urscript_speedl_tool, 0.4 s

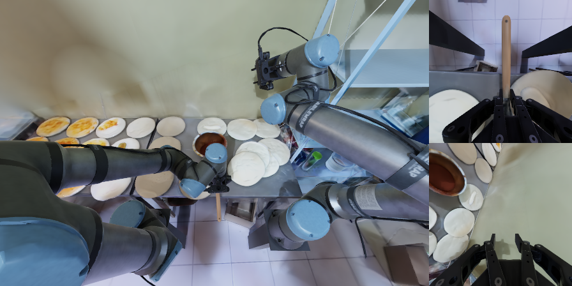R 179 327 643, -34 57 75, -24 -82 52, 50. L 7 722 296, 0 100 1, -100 1 -5, 20. Camera 771, -1 78 62, 100 1 0

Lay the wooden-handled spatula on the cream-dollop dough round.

speedl(in_tool([0.000, 0.000, 0.000, 0.00, 0.00, 0.00]), a=5) # right
rq_move(111) # right
speedl(in_tool([-0.003, 0.058, -0.012, 0.00, 0.00, -0.30]), a=5) # left
rq_move(255) # left
